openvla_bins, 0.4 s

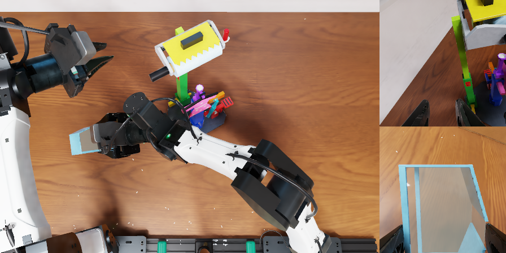R -225 30 810, -89 14 44, -14 -99 3, 64. L -164 -139 609, 75 -40 52, 48 88 -1, 22. Camera 909, 0 -33 -94

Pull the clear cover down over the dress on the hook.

155 136 108 143 91 130 64 130 166 141 81 122 92 188
